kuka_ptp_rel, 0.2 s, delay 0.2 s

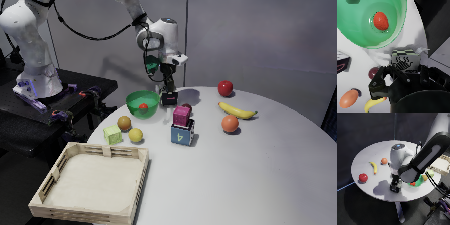R joints 22 33 4 -122 -5 155 -3, 504 245 52, -2 -1 -100, -55 83 0, 71. Camera 954 -795 721, -32 76 -57, 92 39 0

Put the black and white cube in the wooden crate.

PTP_REL {A1 0.47, A2 -0.07, A3 -0.43, A4 -0.12, A5 -0.39, A6 0.21, A7 0.47}
GRIP(30.8)
